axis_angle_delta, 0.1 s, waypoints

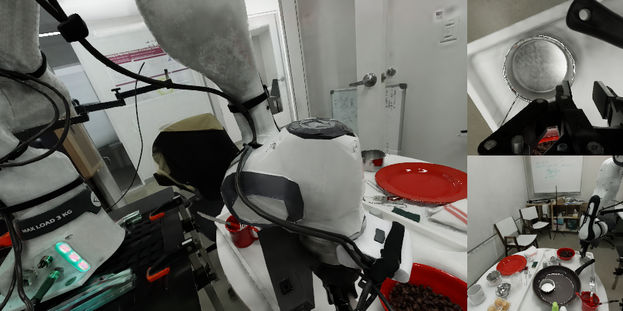R 392 -293 95, 0 0 -100, 35 94 0, 29. Camera 228 -453 506, 31 88 -35, 87 -41 -26

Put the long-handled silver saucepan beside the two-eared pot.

position: 0.0 0.0 -4.0; rotation: 0.62 0.00 -0.78 0.5; gripper: 3.0
